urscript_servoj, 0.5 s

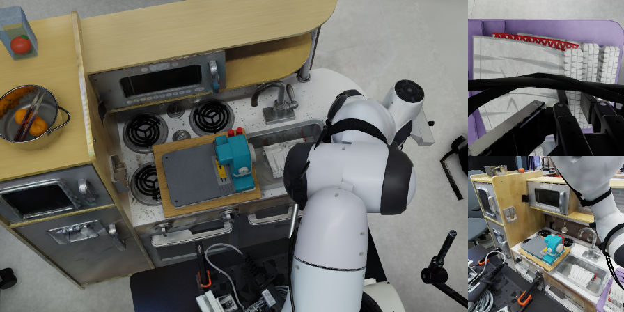R joints -18 61 -18 -90 29 147 -140, 544 -377 63, 0 0 -100, -100 3 0, 17. Camera -21 131 1462, 41 -8 -91, -19 -98 0
servoj([-0.3152, 1.0635, -0.3100, -1.5773, 0.5007, 2.5600, -2.4428])
rq_move(203)

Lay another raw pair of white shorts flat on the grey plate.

servoj([-0.1247, 0.6395, -0.4306, -1.9132, 0.4173, 2.4618, -2.3643])
rq_move(255)
